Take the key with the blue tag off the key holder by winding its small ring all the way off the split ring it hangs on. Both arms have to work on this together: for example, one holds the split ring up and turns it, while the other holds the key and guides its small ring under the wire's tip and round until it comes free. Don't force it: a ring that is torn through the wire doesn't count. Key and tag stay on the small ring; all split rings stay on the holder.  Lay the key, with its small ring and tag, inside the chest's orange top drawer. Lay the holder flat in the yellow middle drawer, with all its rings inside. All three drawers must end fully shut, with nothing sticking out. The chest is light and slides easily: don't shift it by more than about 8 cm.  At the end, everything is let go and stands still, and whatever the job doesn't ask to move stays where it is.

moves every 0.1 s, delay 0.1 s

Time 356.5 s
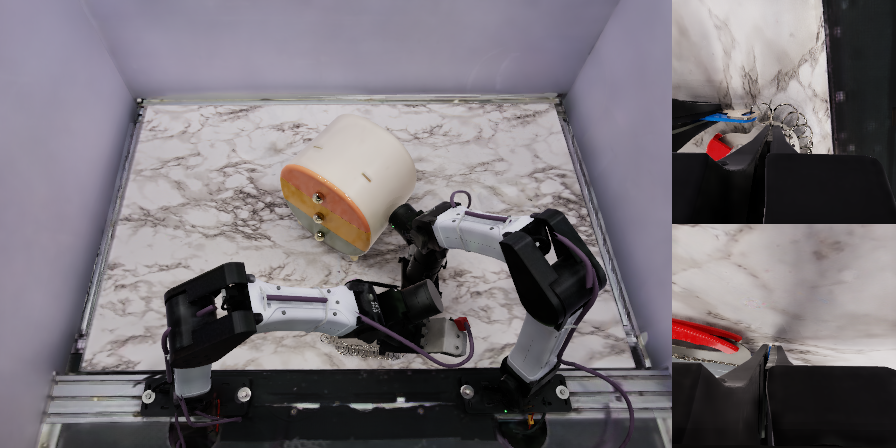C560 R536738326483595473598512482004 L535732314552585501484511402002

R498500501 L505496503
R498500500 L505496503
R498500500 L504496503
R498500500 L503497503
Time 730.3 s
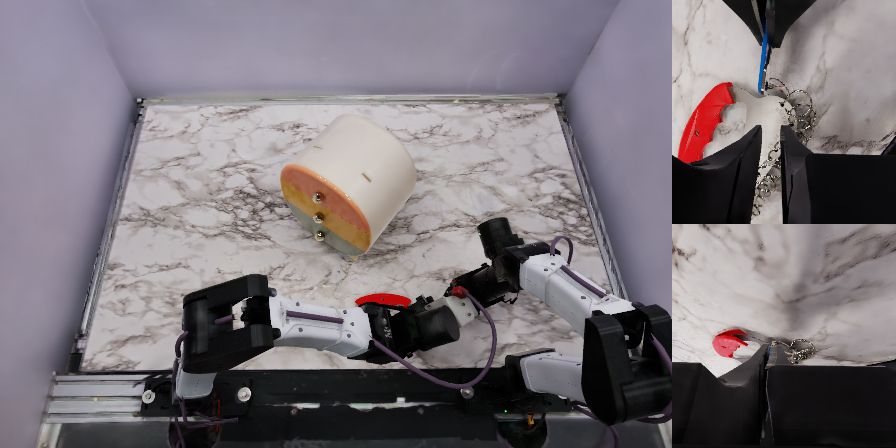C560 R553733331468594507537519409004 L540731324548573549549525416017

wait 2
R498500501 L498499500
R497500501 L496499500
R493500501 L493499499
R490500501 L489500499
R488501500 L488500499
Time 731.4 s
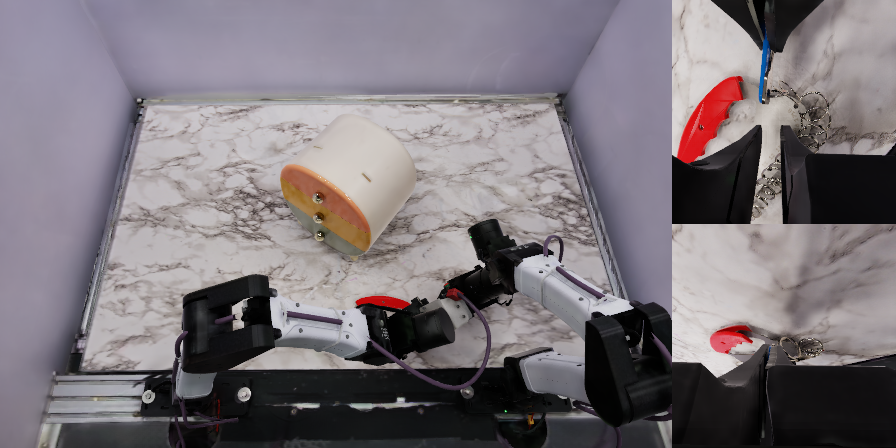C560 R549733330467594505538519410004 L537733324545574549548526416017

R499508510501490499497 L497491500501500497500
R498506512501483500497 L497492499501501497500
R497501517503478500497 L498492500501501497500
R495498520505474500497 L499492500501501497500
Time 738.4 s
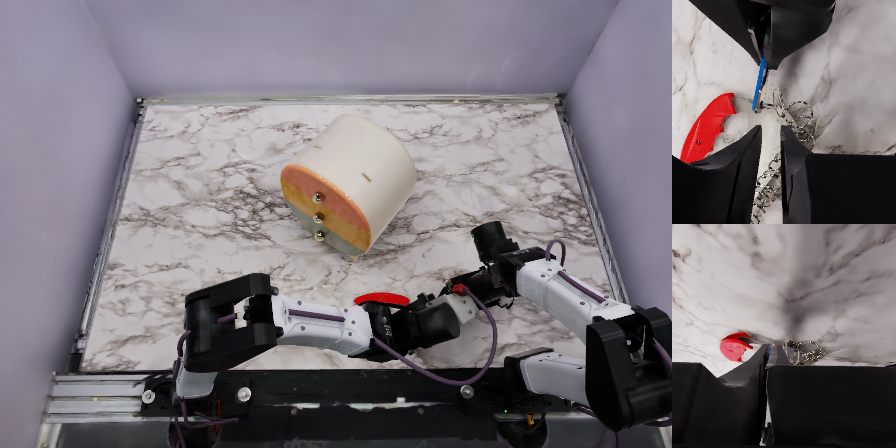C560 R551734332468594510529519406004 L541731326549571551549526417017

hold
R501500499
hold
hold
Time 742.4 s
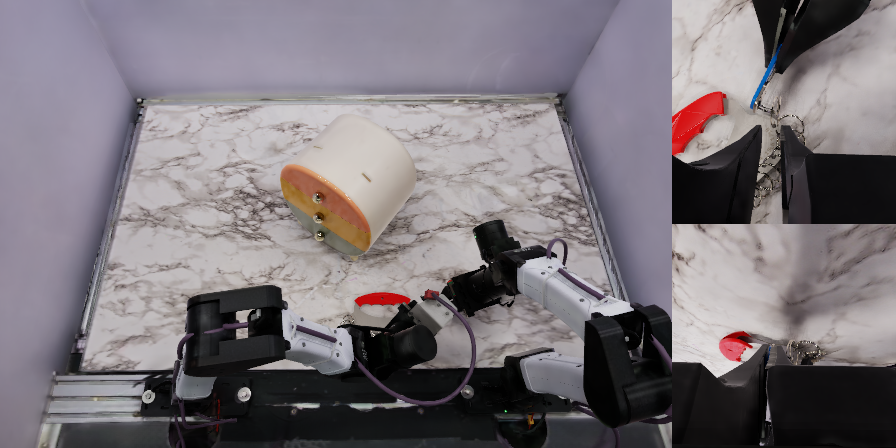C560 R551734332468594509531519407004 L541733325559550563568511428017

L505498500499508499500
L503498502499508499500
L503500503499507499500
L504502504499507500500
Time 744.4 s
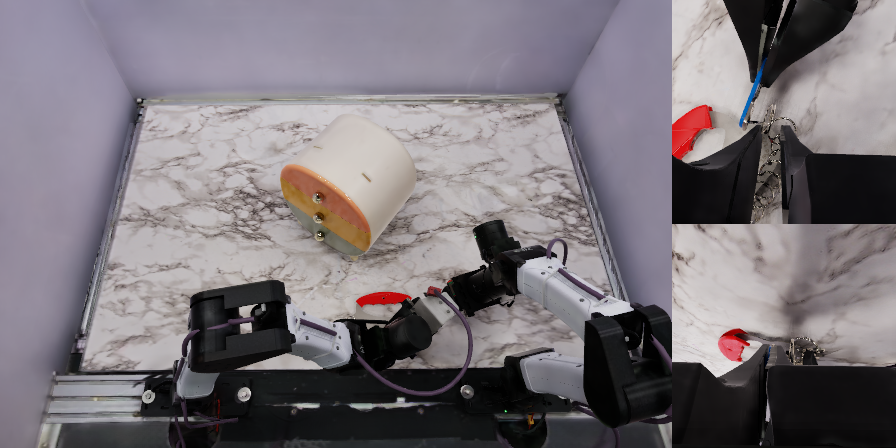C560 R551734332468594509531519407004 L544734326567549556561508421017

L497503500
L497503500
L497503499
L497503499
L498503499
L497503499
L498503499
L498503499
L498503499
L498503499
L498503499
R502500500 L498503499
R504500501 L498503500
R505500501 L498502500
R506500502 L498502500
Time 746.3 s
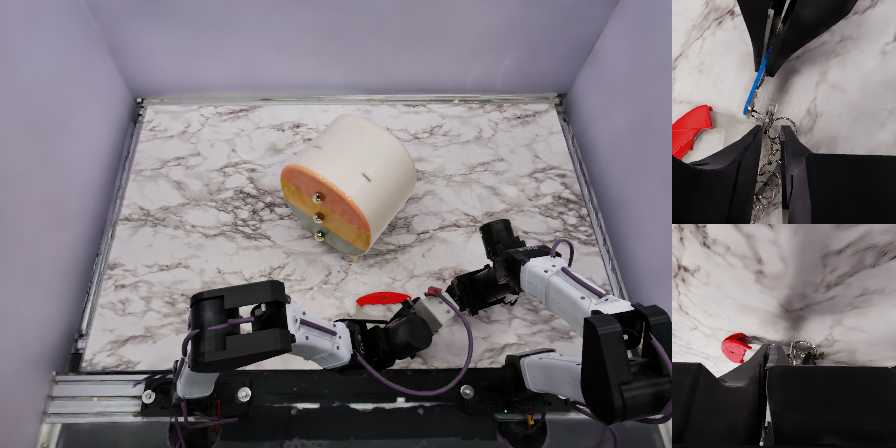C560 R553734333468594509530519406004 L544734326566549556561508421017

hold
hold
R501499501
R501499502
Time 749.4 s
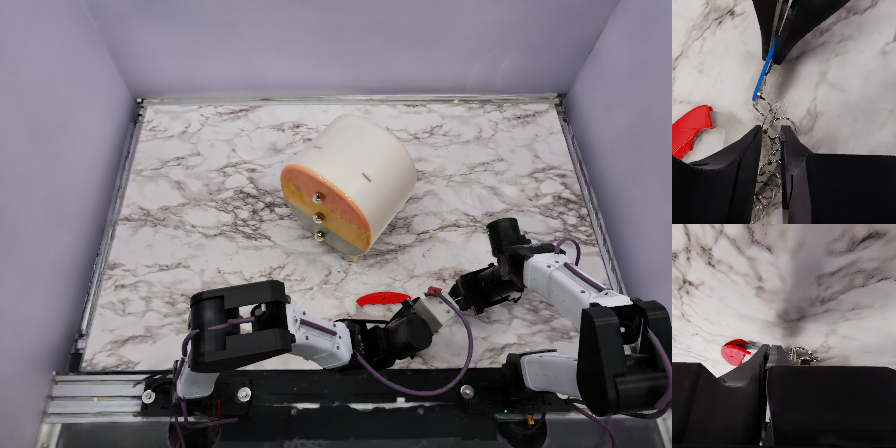C560 R556735333468594509531519407004 L544734326566549556561508421017

hold
R501501500
R502501500
R503502501
R503503501
R503503501
R503503501
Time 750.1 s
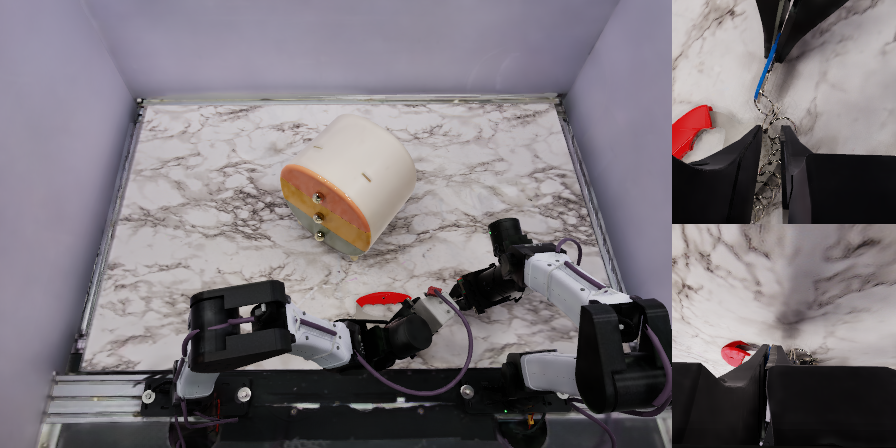C560 R556735333468594508530518406004 L544734326566549556561508421017

R503502502
R503502502
R502502502
R501502502
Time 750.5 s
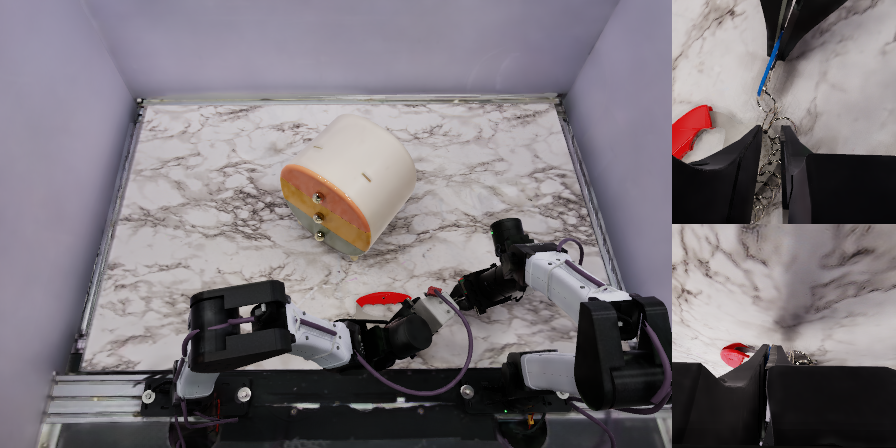C560 R557736333467594508530518406004 L544734326566549556561508421017

R501502502
R501501502
R501501502
R500501502
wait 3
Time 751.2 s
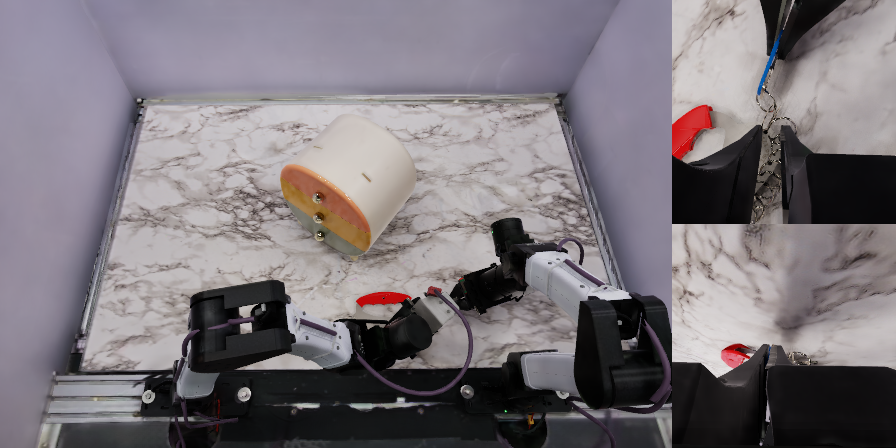C560 R557736334467594508531519407004 L544734326566549556561508421017

hold
hold
hold
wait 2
R501501498
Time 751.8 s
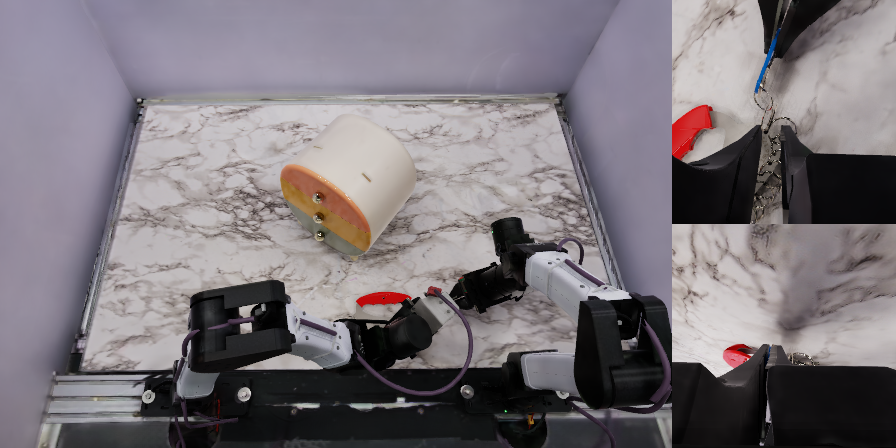C560 R557736334467594509531520407004 L544734326566549556561508421017

R501501498
R501501498
R501501498
R501501497 L499499500499501501500
R501501497 L499497500498502501500
R500501497 L499497501497504503500
R500500498 L500497502495506505500
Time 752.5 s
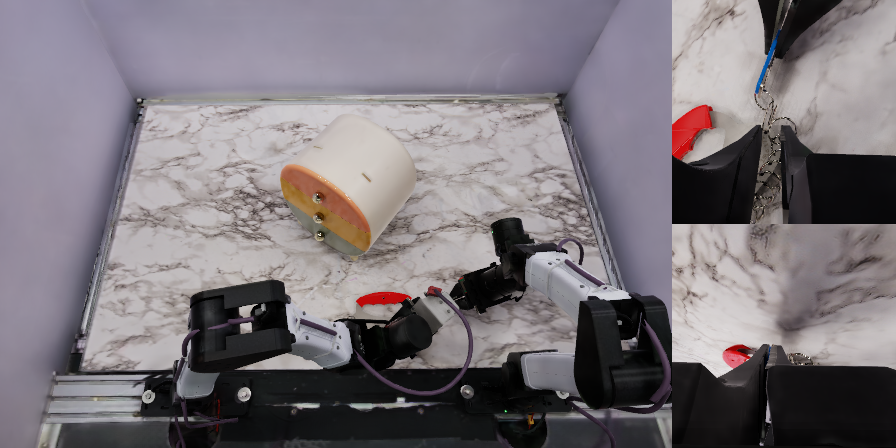C560 R557736334467594509531519407004 L544734327566550556561507421017

L500497502494508506500
L500497502494509507500
R500500498 L499497502494510507500
R500500498 L499496501494511508500
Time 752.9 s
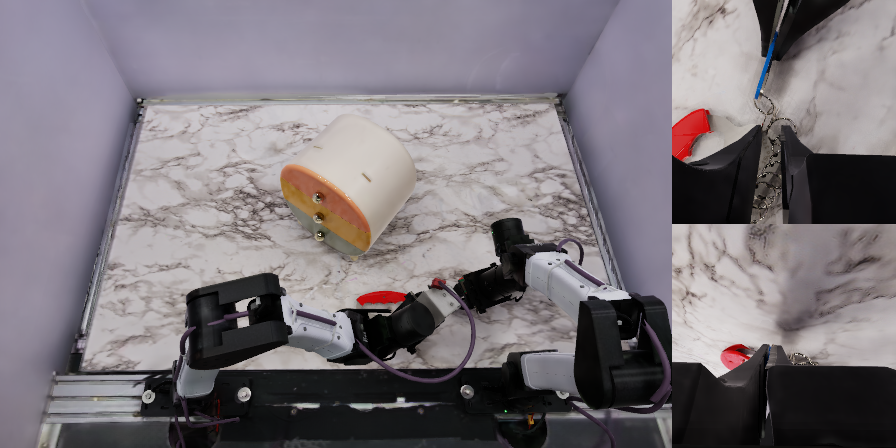C560 R557736334467594509531519407004 L545734327567556548556504417017

R500500498 L499497501495511508500
R500500498 L499497500495511508500
L500497500496511508500
L500497500496511508500
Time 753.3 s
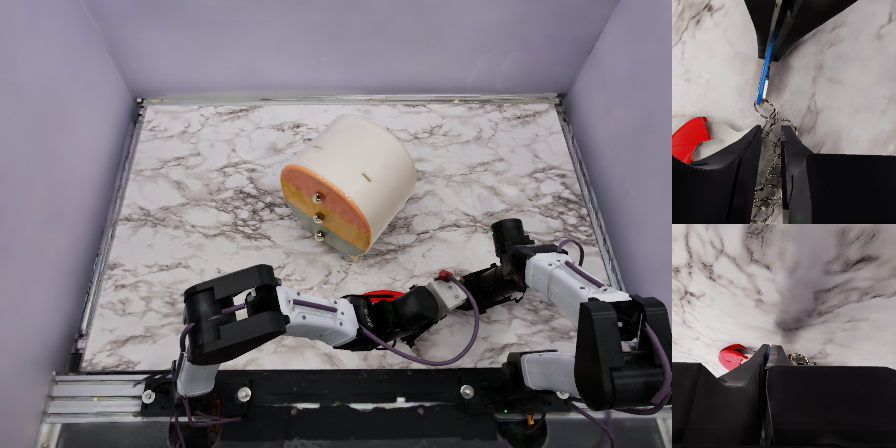C560 R557736334467594509531520407004 L546735328566564538549502413017

R500500498 L501498500496511508500
L502499501496511508500
L502498501497509506500
L502498501498508505500
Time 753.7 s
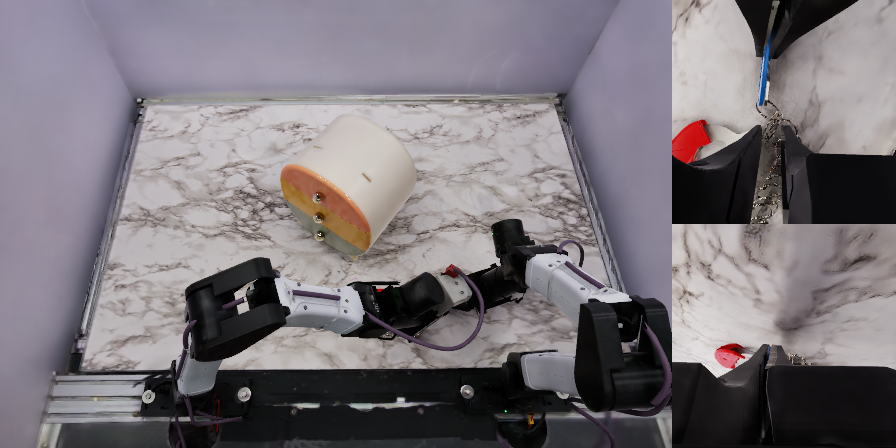C560 R557736334467594509531520407004 L545735328563572529541501409017

L501498501499506503500
L502497501500504501500
L502497501501503500500
L503496501502503499500
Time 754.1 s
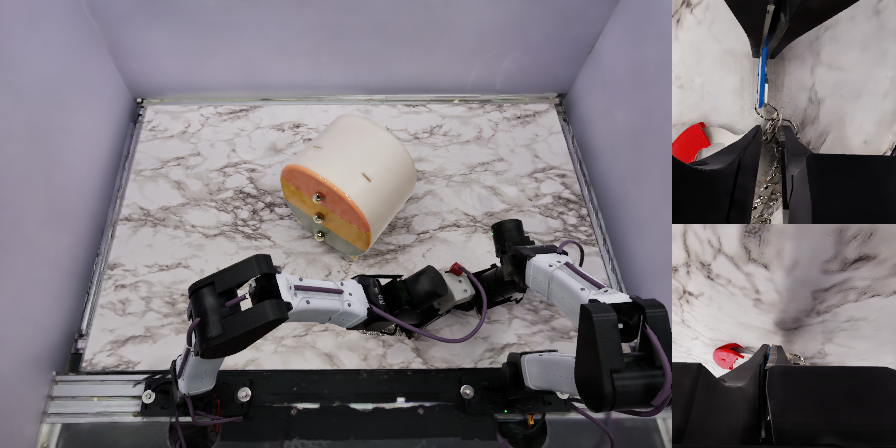C560 R557736333467594509531520407004 L546735329562575525538500407017

L503496501502502499500
L503496501
L503496501
L503496501
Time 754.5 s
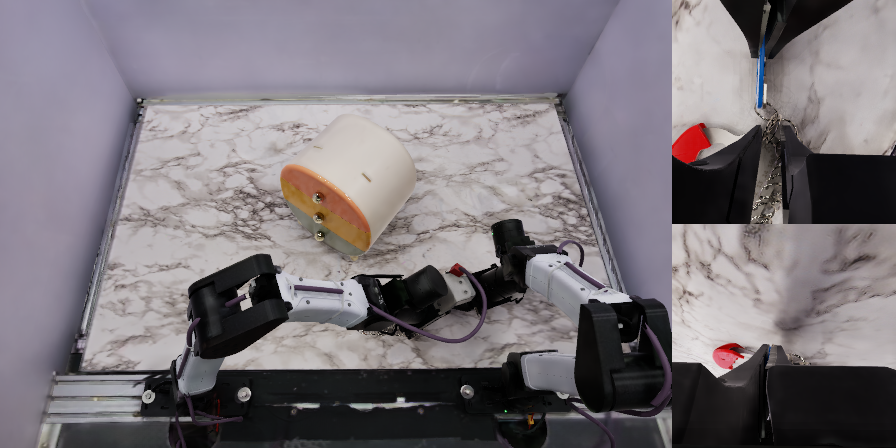C560 R557736333467594509531520407004 L546735328562575524536500407017

L503497501
L502497501
L502498501
L502497501
L502498501
L502498501
L502498501
L502498501
L502498501
L502498501
L502498501
L502498500
L502498500
L502498500
L502498500
L502498500
L502498500
L502498500501504499500
L501497501501507500500
L501497501502512500500
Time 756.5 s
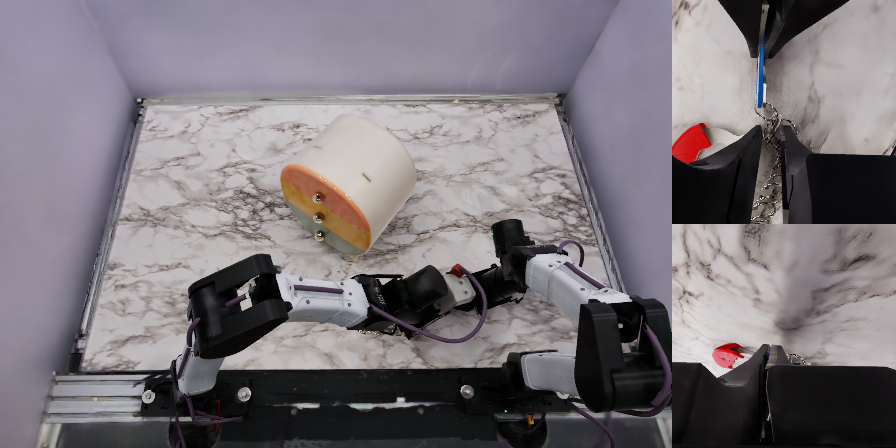C560 R557736333467594509531520407004 L546735328562575524535501406017

L501497501502516500500
L501497501502519500500
L501497500502521500500
L501497499502522500500
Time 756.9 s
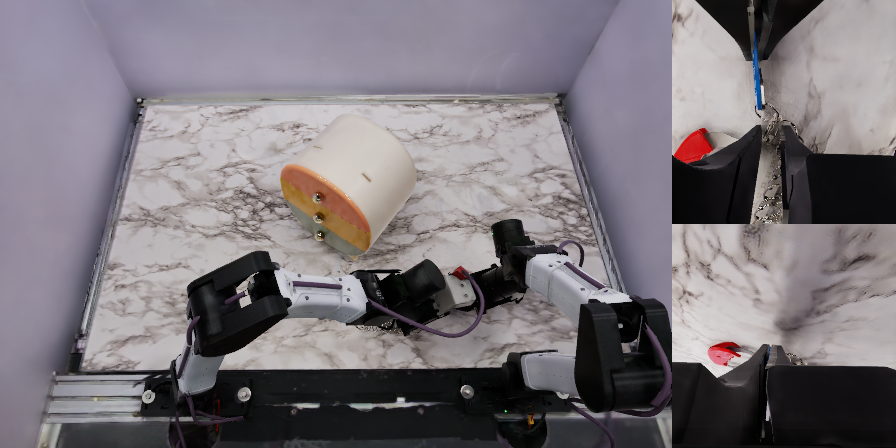C560 R557736333467594509531520407004 L546735329564575517523503403017

L502497498501522499500
L502498497501520499500
L502498498501517499500
L502498497500512499500
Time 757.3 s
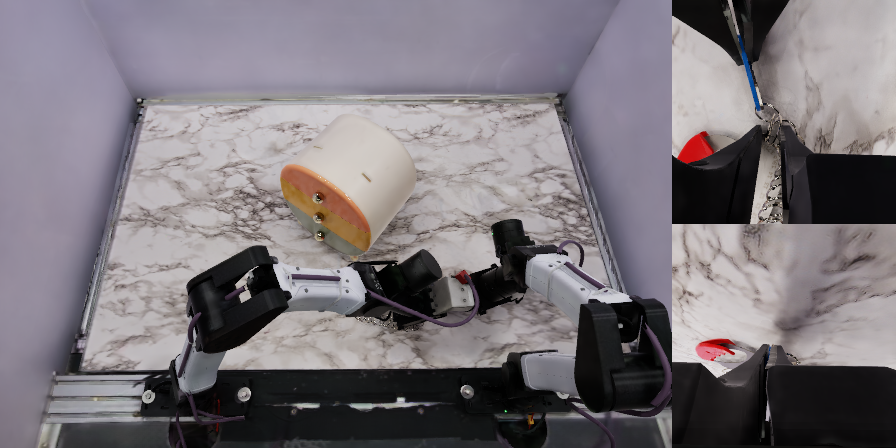C560 R557736333467594509531520407004 L546735329566575507505504400017

L502498498500508499500
L501498498499505499500
L501498498499503499500
L501498499
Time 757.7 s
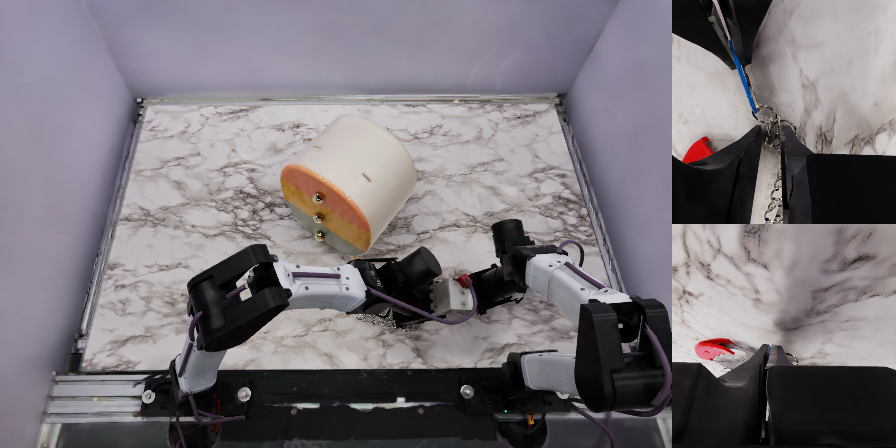C560 R557736333467594509531520407004 L546735329566575503498505400017

L501498499
L501498499
L501498500
L501498500
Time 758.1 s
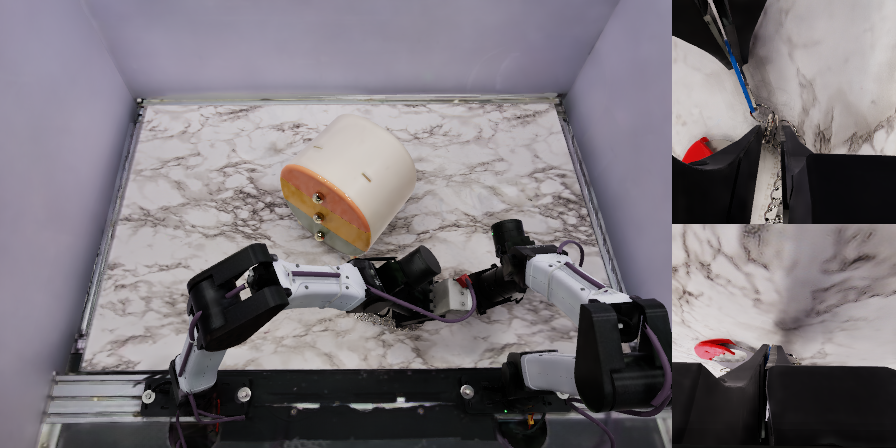C560 R557736333467594509531520407004 L546735328566575501497504400017

L502498500
L502498500
L502498500
L502499501
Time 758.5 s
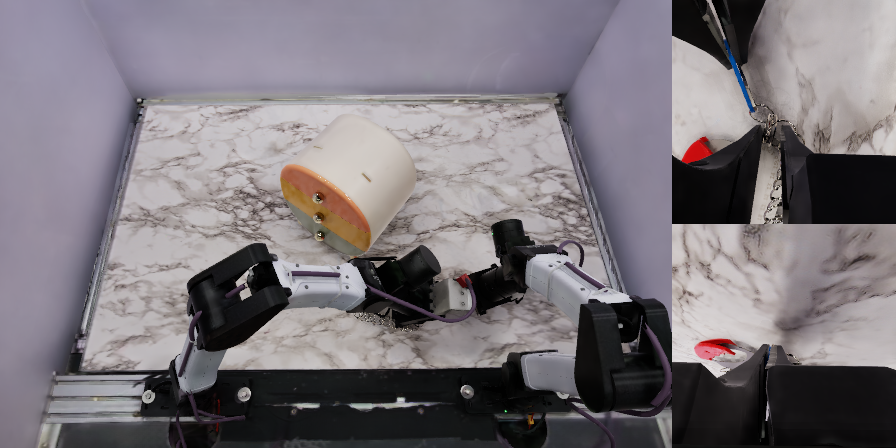C560 R557736333467594509531520407004 L546735328566575500496504400017

L502499501
L502499501
L502499501
L502499501
L502499501
L502499501
L501499500
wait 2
L501499500501502500500
L501498500501504499500
L500498500501507499495
L500498500502510499495
L500498500502511500495
L499499499501510500500
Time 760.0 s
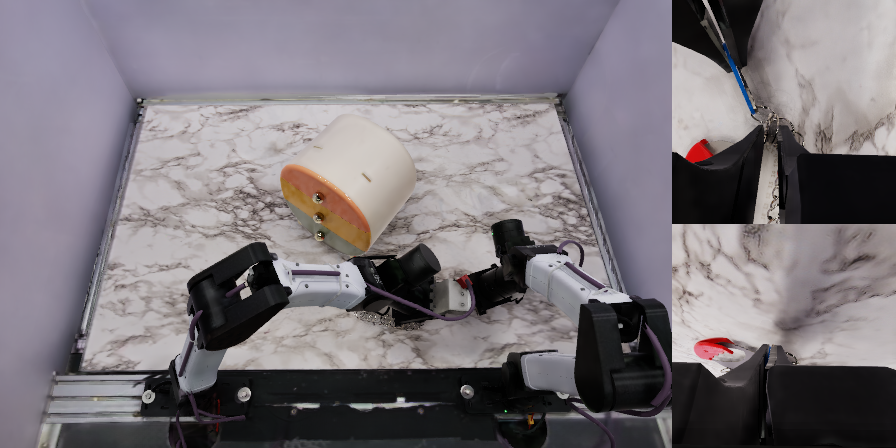C560 R557736333467594509531520407004 L546735328567574498492505400013

L500499498501508500495
L500500500500500500495
L500500500500500500500
hold
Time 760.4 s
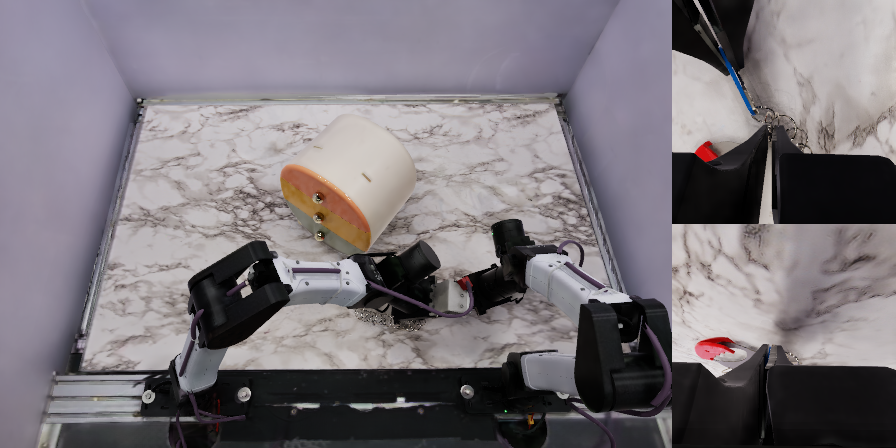C560 R557736334468594509530520407004 L546734328567574495487506401007

hold
hold
L500500501500499500495
L500500501500499500495
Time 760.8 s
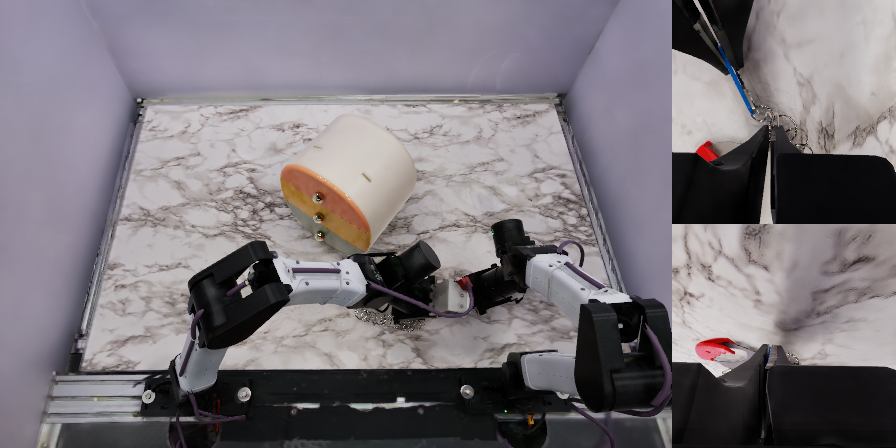C560 R557736334468594510530520407004 L546734328567574495487506401005

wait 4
L499501501501499500508
hold
hold
hold
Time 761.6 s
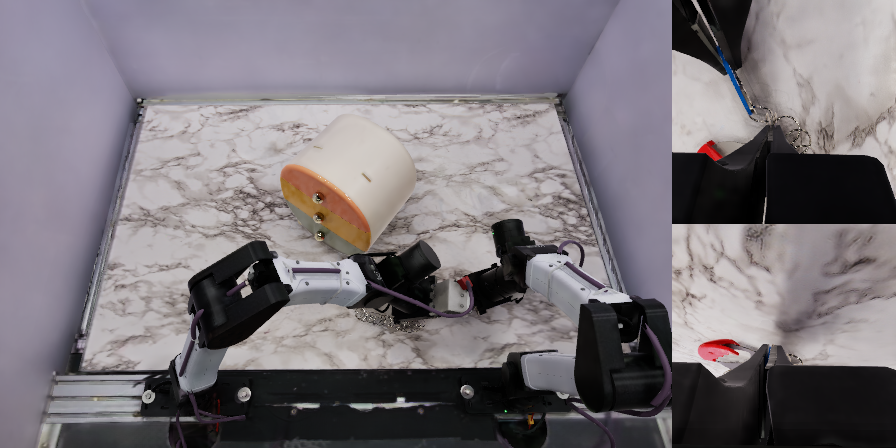C560 R557736334468594510530520407004 L547734328567574495487505401003

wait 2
R499500500500496500497
R498500502500492500497
R497501504500486500497
R495501506500481500497
R494500506500478500497
R492499505500476501497
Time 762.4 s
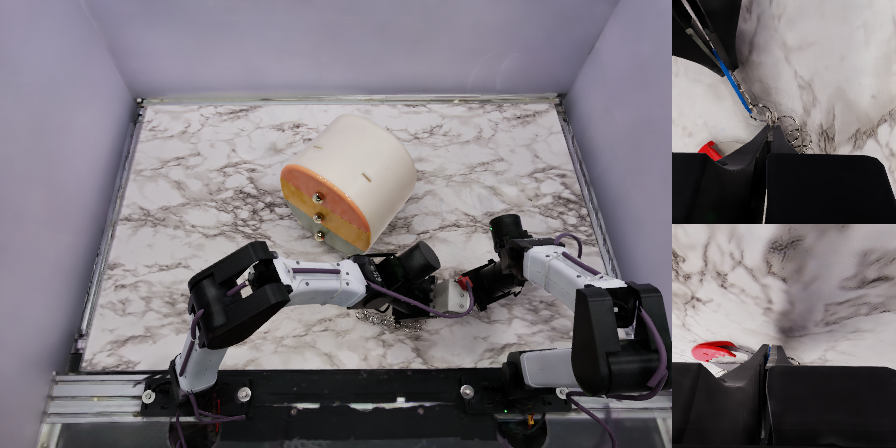C560 R558737335468595506539519410004 L547734328568573496487506401003

R491499505500475501497 L498501499
R491499504500475501497 L498500499
R490499504500475501497 L498501499
R490499503500475501497 L498500499
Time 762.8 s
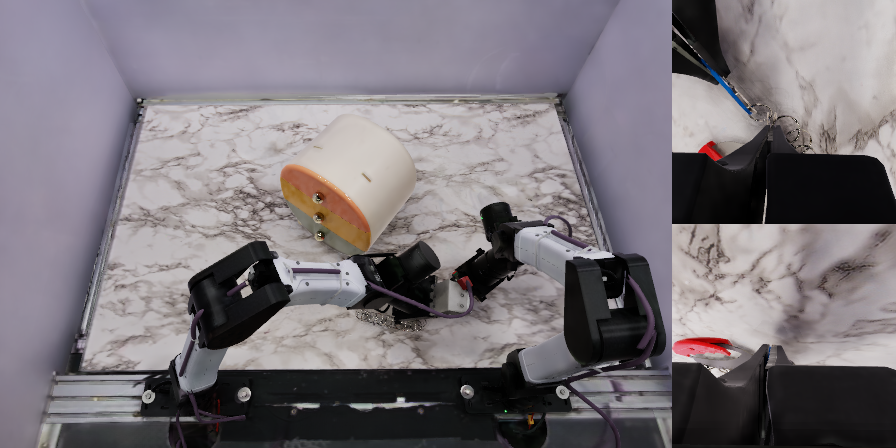C560 R556737337468595499557519420004 L547734329568573496488506401003

R491499502500478501497 L498500499
R493500500499482501497 L498500499
R495500499499488501497 L498500499
R496500498499492501497 L498500499
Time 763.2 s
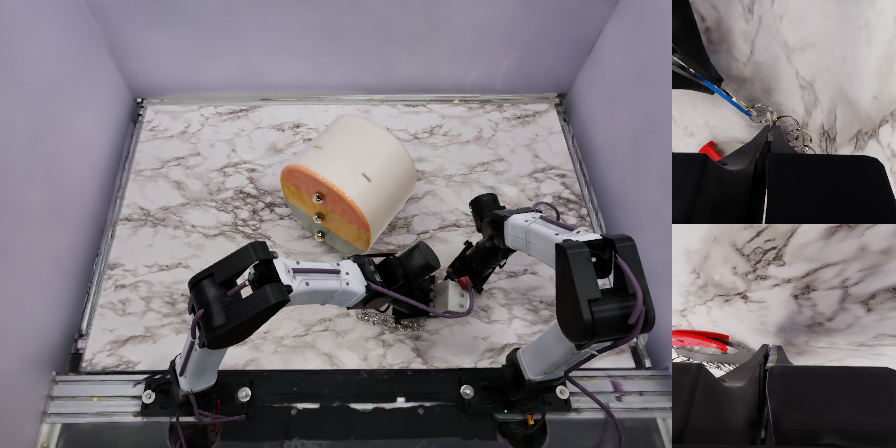C560 R555737339468595494571520432004 L547734329568573496488506401003

R497499497498494501497 L498500499
R497499497498495501497 L498501499
R496499497498496501497 L498501499
R497500496498497501497 L498500499
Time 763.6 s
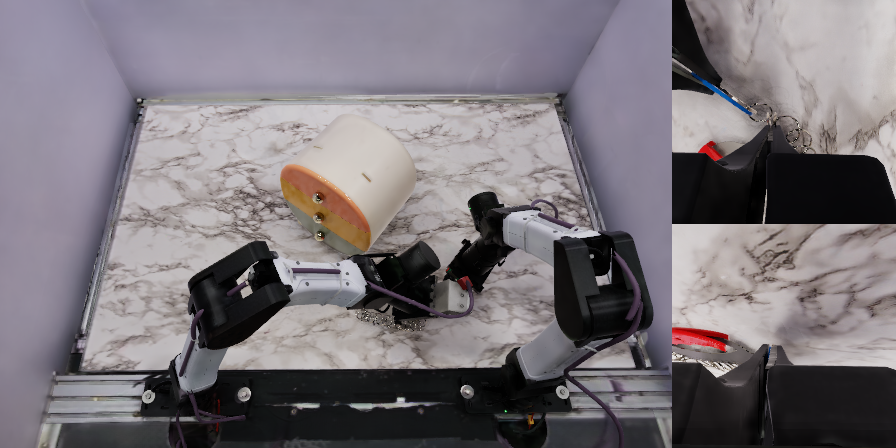C560 R555737339468595494573521435004 L547734329568573496488506401003

R497500496498498501497 L498500499
R497500496 L498500499
R498500497
R499499497
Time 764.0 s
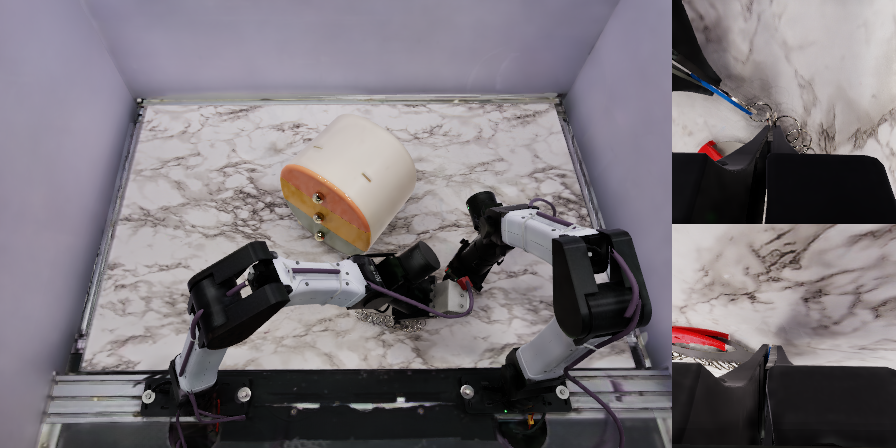C560 R554737339468594493575520437004 L547734328568574496487506401003

R499499497
R499499498
R500499498
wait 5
R499500500500496500497
R498500501500493500497
R496500502500487499497
R495501503500483499497
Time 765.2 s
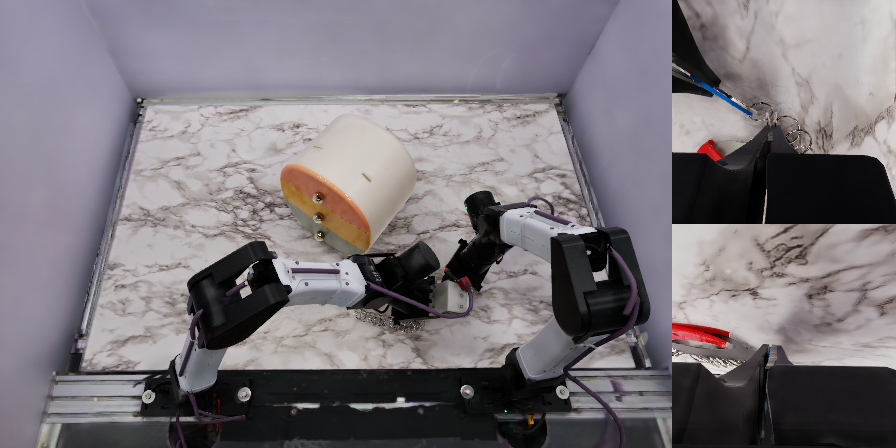C560 R553737339467594491576520439004 L546734328567574495487505401003

R494501503500480499497 L501499501
R495502503500480499497
R496502503501479499497 L501498501
R497503503501479499497 L501498501
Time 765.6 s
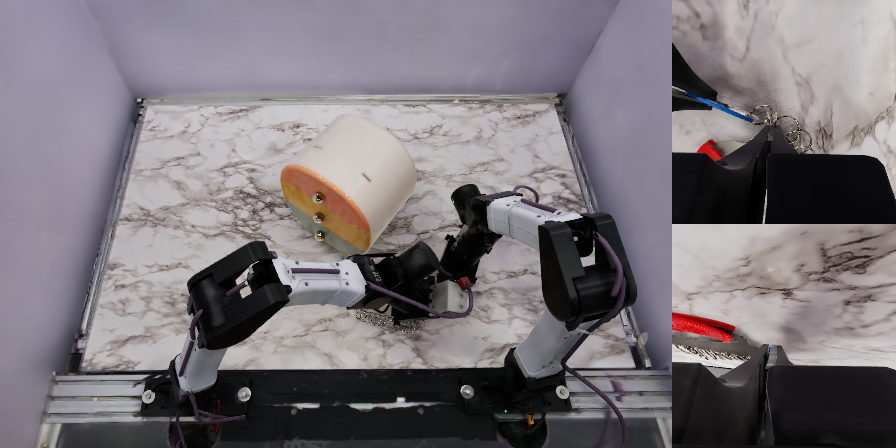C560 R551736339469594484586520453004 L546734328567574495487505401003

R497503503502479499497 L501498501
R498503504502479498497 L501498501
R500503504502481498497 L501498501
R501504504502484498497 L501497501
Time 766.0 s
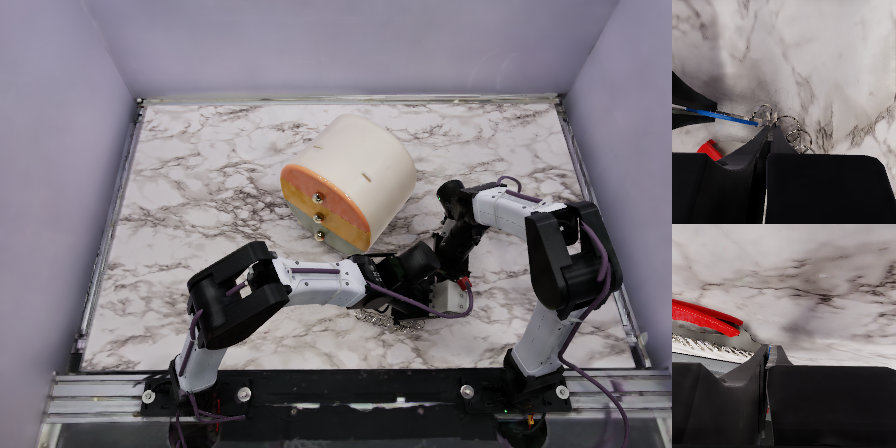C560 R548736339472593477593521471004 L546734328567574495487505401003

R503505505503490498497 L501498500
R505504505503494497497 L501497500
R506504504502496497497 L501498500
R506504505502498497497 L502498500
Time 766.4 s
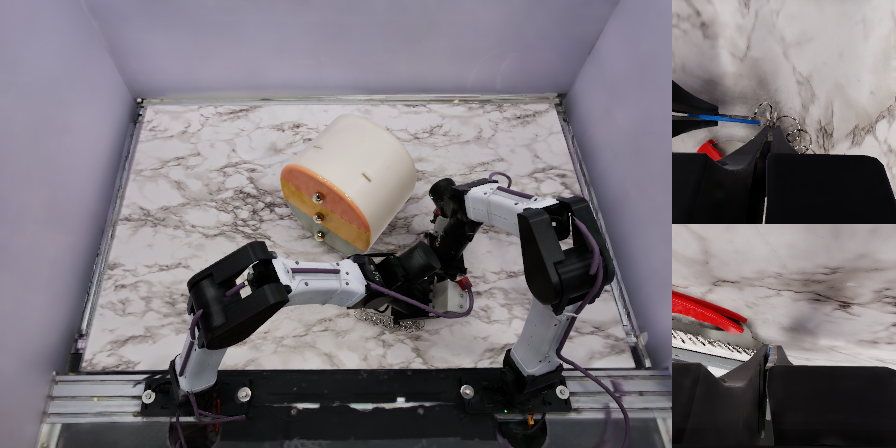C560 R547736339473593475595523480004 L546734328567574496487505401003

R505504505502498497497 L501498500
R505504505502499497497 L501498500
R505504505503499497497 L501498500
R504504505503499497497 L501498500
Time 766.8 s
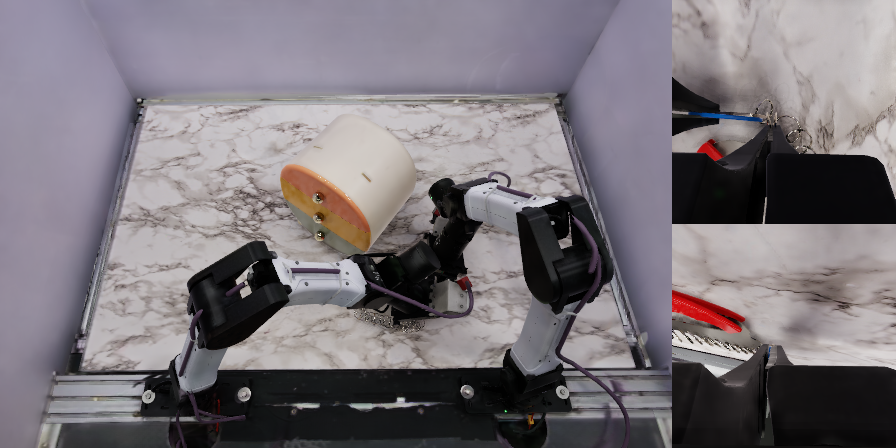C560 R548736339473593474596522481004 L546734328567574496487506401003

R504503505503500497497 L501498500
R503503505502500498497 L501498500
R502503504 L501498500
R502502504 L501498500
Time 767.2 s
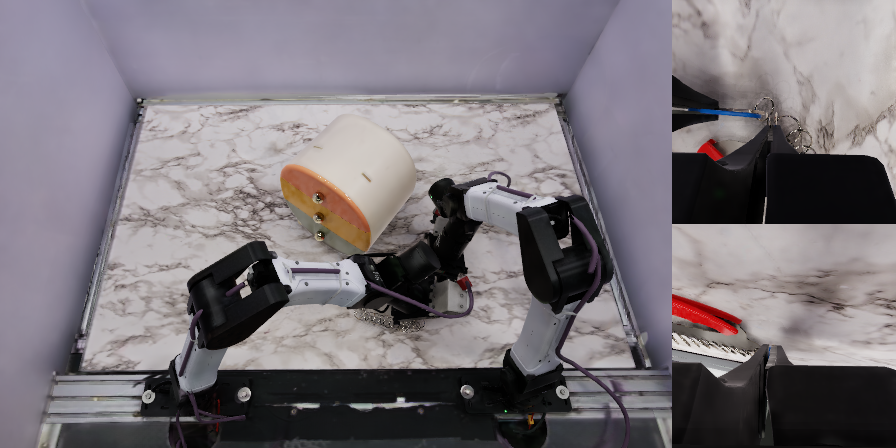C560 R548736340475593474596521482003 L546734328567574496488506401003

R501502503 L501498500
R501502503 L501498500
R500501503 L501498500
R500501502 L501498500
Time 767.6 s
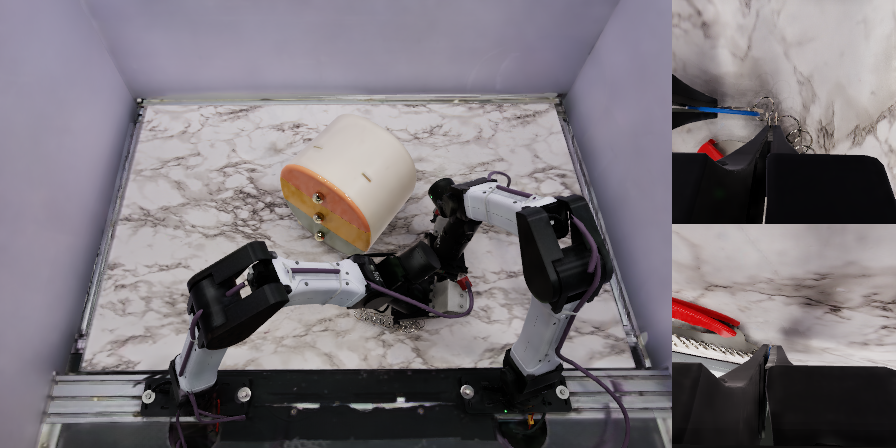C560 R549737340475594474596520482003 L546734328567574496488506401003

R500501502 L501498500
L501498500
L501498500
L501498500
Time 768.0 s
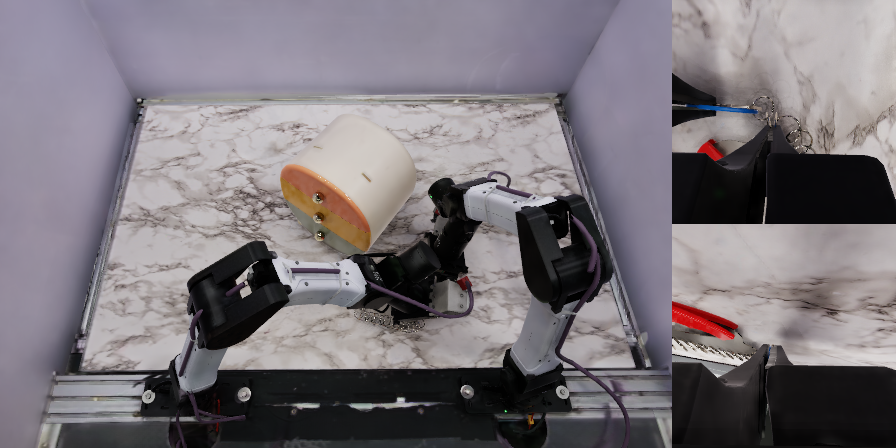C560 R549737340476594475596520482003 L546734328567574496488506401003

L501498500
L501498500
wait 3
R498499501
R497499501
R496499502
R495499503
R494499503
R494498502
R494497502
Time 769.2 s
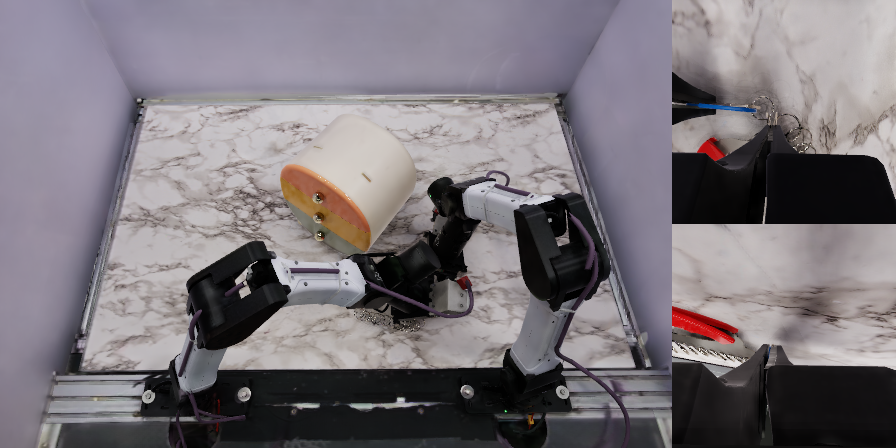C560 R549738341477594475597519482003 L546734329567575497488506401003

R495497501
R495497501
R494497501
R494497501
R495497501
R495497500
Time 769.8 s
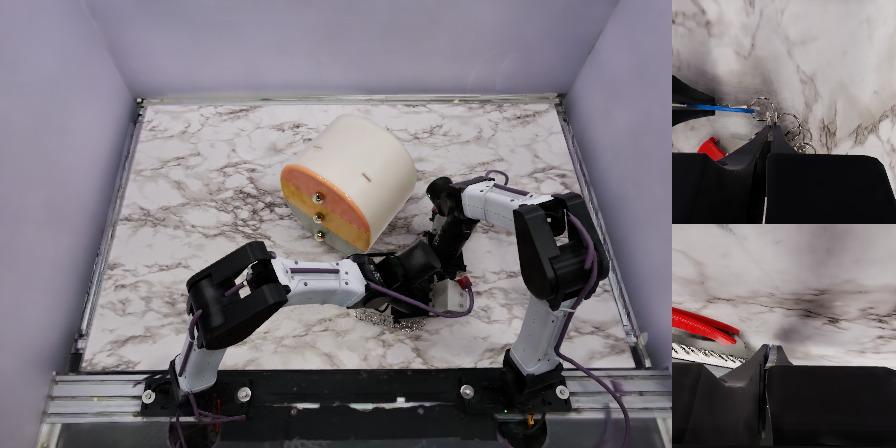C560 R548738341477594475597519483003 L546734329567575497488507401003

R497498500
R497498499
R497498499
R498499499
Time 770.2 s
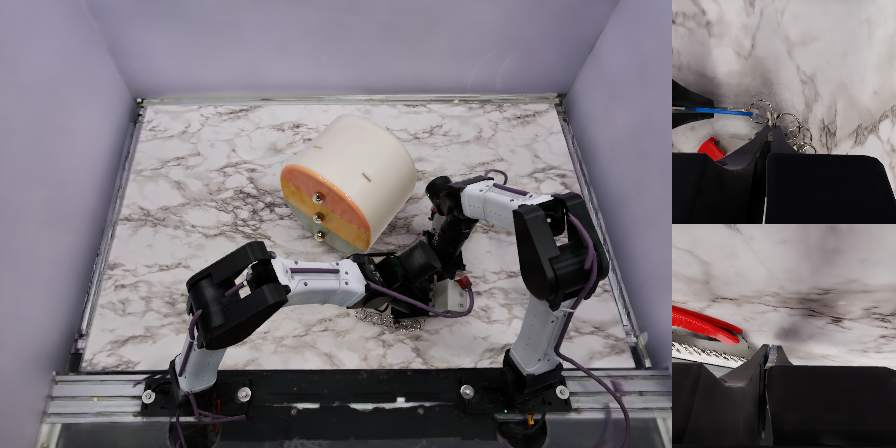C560 R548738342477594476597519483003 L546734329567575497488507401003

hold
hold
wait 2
L501499499499503498500
R499499500 L501499499499505495500
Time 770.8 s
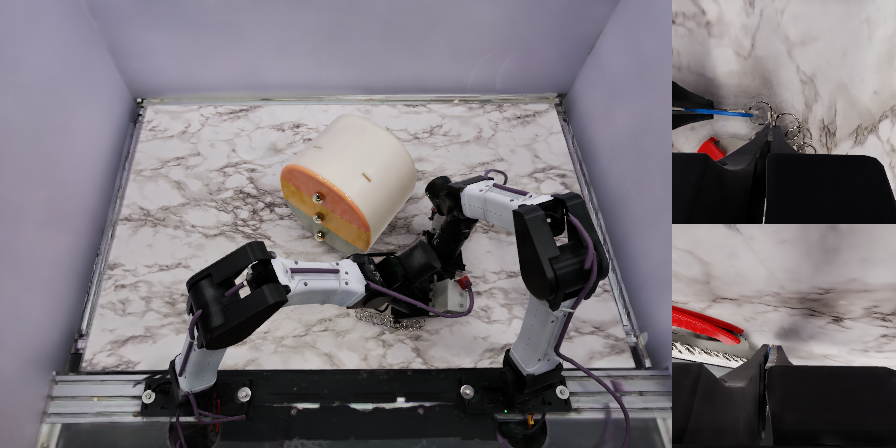C560 R548737342477594476597519482003 L546734329567574497488506401003

L501498499498505492500
R499498500 L500498499499504489500
R499498500 L500497500500503488500
R499498500 L500496500500502487500
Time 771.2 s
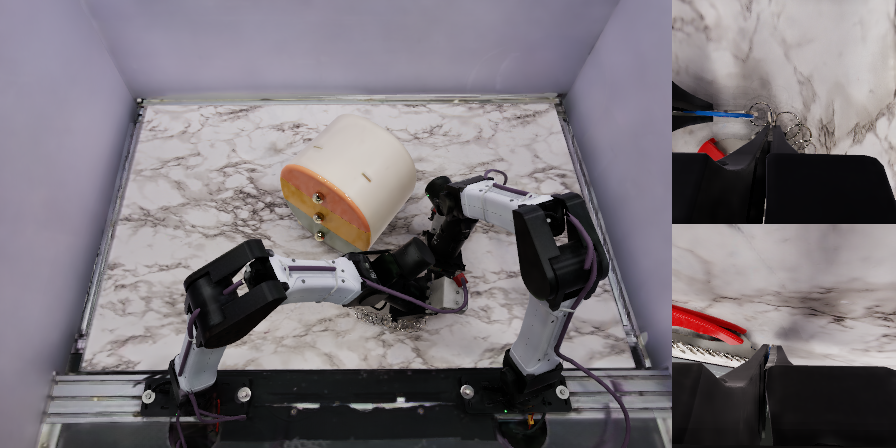C560 R548737341477594475597519482003 L546733329571571493486504401003

R500498501 L502495500500502486500
R500498501 L502495500500501486500
R500498501 L502494500499501485500
L502494500499501485500
